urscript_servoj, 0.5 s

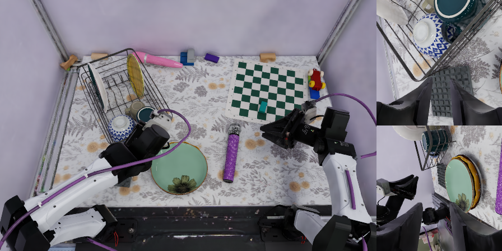R joints -15 61 43 -26 -59 45, 261 -210 220, 59 73 -35, -13 -35 -93, 36. L joints -48 62 51 -40 -43 0, 252 199 181, 81 12 -57, -26 -80 -54, 22. Camera -161 46 979, 50 -1 -87, -1 -100 1
servoj([-0.2650, 1.0627, 0.7585, -0.4546, -1.0243, 0.7790]) # right
rq_move(150) # right
servoj([-0.8378, 1.0904, 0.8843, -0.6985, -0.7430, 0.0050]) # left
rq_move(191) # left

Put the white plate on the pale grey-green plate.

rq_move(148) # right
servoj([-0.4319, 1.2284, 1.0484, -0.5932, -0.2753, 0.0494]) # left
rq_move(189) # left
